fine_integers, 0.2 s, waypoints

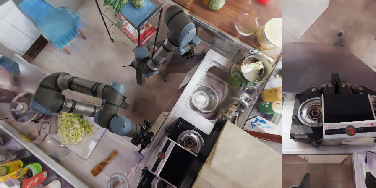R 373 -278 1076, 46 1 -89, 1 -100 -1, 88. L 316 560 586, 0 0 -100, -72 -70 0, 4. Camera 281 -199 1888, -9 13 -99, 83 56 0
37269,-27759,107589,-30424,-65,-7452,8757,31633,55976,58550,28924,-12255,-21,366

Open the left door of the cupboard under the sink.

37270,-27759,107591,-30424,-64,-7452,8760,30370,58149,58549,28474,-13266,-21,201
